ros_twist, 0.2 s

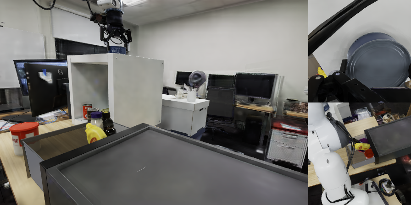R 654 -15 436, 3 -9 -100, 92 -38 6, 85. Camera 136 -599 350, 81 55 -21, 57 -82 4

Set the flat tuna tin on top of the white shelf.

twist: {linear: {x: -0.001, y: -0.001, z: -0.018}, angular: {x: -0.01, y: 0.01, z: -0.02}}
gripper: {position: 0.045}
